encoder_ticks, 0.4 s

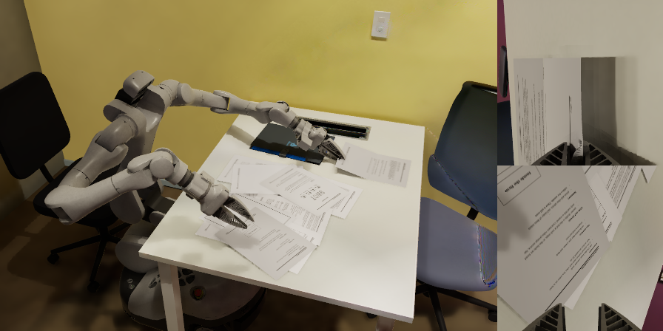R joints -97 -77 49 -131 -5 -5 67, 525 -300 153, 71 23 -67, 57 37 73, 26. L joints 52 61 18 -113 33 28 -46, 716 360 29, 86 0 -51, -51 3 -86, 10. Camera 932 -1404 1175, -28 78 -56, 94 34 0
942,1172,2607,562,1991,1994,2809,26,2643,2742,2254,759,2429,2363,1530,10

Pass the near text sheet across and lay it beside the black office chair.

942,1172,2607,562,1991,1994,2809,26,2686,2769,2212,712,2413,2383,1523,24
